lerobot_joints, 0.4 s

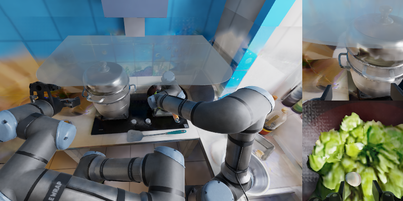R joints -61 -113 -100 -39 77 35, 685 -156 342, 37 -6 -93, -16 -99 0, 45. L joints -11 -30 -126 -97 34 70, 374 365 641, 84 0 -54, -1 -100 -2, 88. Camera -73 -4 1109, 68 -4 -73, -3 -100 3
{"right_j1.pos": -61.4, "right_j2.pos": -113.4, "right_j3.pos": -99.7, "right_j4.pos": -39.1, "right_j5.pos": 76.8, "right_j6.pos": 35.2, "right_grip.pos": 51, "left_j1.pos": -11.2, "left_j2.pos": -29.9, "left_j3.pos": -126.2, "left_j4.pos": -96.6, "left_j5.pos": 34.3, "left_j6.pos": 70.2, "left_grip.pos": 100}

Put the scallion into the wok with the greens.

{"right_j1.pos": -66.0, "right_j2.pos": -95.8, "right_j3.pos": -114.5, "right_j4.pos": -39.4, "right_j5.pos": 76.2, "right_j6.pos": 32.0, "right_grip.pos": 32, "left_j1.pos": -11.2, "left_j2.pos": -29.9, "left_j3.pos": -126.2, "left_j4.pos": -96.6, "left_j5.pos": 34.3, "left_j6.pos": 70.2, "left_grip.pos": 100}
